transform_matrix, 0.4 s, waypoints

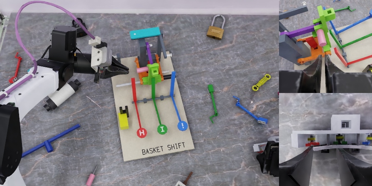R 189 -376 21, 70 11 -71, 6 -99 -9, 41. L 410 57 162, 5 -98 -21, -98 0 -21, 4. Camera 5 6 868, 42 1 -91, 0 -100 -1
right matrix: 0.712 0.064 0.699 0.189 -0.016 -0.994 0.107 -0.376 0.702 -0.087 -0.707 0.021; gripper: 0.041
left matrix: -0.206 -0.977 0.047 0.410 -0.217 -0.001 -0.976 0.057 0.954 -0.212 -0.212 0.162; gripper: 0.004

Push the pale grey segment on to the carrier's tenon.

right matrix: 0.707 0.067 0.704 0.189 -0.012 -0.994 0.107 -0.377 0.707 -0.084 -0.702 0.021; gripper: 0.000
left matrix: -0.210 -0.977 0.049 0.410 -0.212 -0.004 -0.977 0.057 0.955 -0.215 -0.206 0.162; gripper: 0.003
